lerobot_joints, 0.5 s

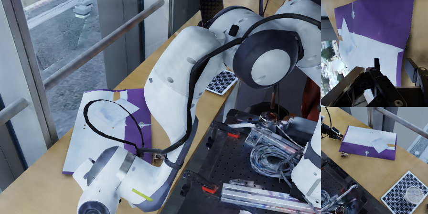R joints 36 51 5 -98 -67 110 57, 565 230 40, 41 -73 -55, -28 47 -84, 45. Camera 118 752 826, 37 -69 -63, -88 -48 0
{"j1.pos": 36.0, "j2.pos": 51.1, "j3.pos": 5.0, "j4.pos": -97.8, "j5.pos": -67.0, "j6.pos": 109.5, "j7.pos": 56.7, "grip.pos": 51}

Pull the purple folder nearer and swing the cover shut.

{"j1.pos": 36.0, "j2.pos": 55.4, "j3.pos": 4.8, "j4.pos": -93.7, "j5.pos": -67.4, "j6.pos": 110.2, "j7.pos": 57.2, "grip.pos": 52}
